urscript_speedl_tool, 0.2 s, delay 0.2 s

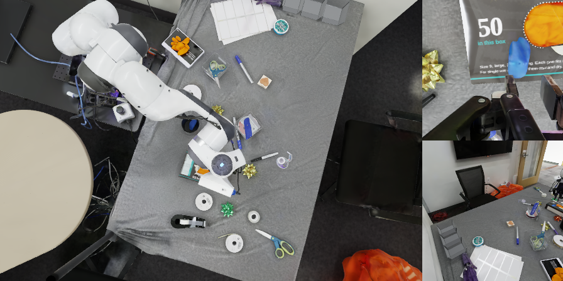R 42 1184 34, 3 100 2, -92 2 39, 28. Camera 1312, 0 99 12, 100 0 0

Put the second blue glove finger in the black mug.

speedl(in_tool([0.000, 0.000, 0.000, -0.01, 0.01, 0.01]), a=5)
rq_move(173)
